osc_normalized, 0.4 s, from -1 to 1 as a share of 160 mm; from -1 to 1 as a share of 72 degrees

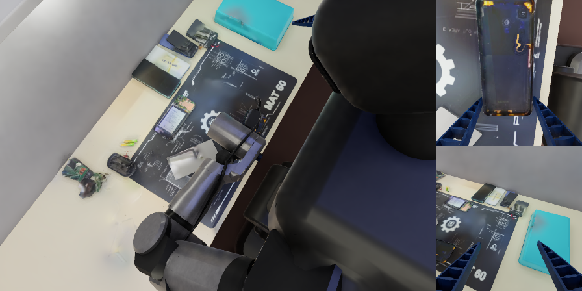R 249 -415 253, 75 30 -58, 40 -92 4, 87. L 192 -49 19, 2 -24 -97, -99 -12 1, 76. Camera 129 186 855, 15 -24 -96, -84 -54 0

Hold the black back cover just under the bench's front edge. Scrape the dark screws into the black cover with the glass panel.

[-0.146, 0.438, -0.338, -0.047, 0.079, 0.299, 0.41, 0.003, 0.001, 0.033, 0.001, -0.001, 0.000, -0.76]
